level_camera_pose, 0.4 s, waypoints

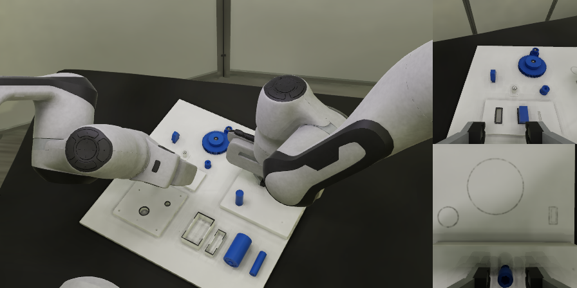R 115 916 604, 1 100 -1, 88 -2 -48, 30. L -118 870 640, 27 80 54, 89 0 -46, 36. Camera 955, 0 79 61, 100 0 0
R529729401501600499588498452030 L471718410527580554589500454036

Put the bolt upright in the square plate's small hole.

R528730401500600500587500451032 L453707410521578558593501464045
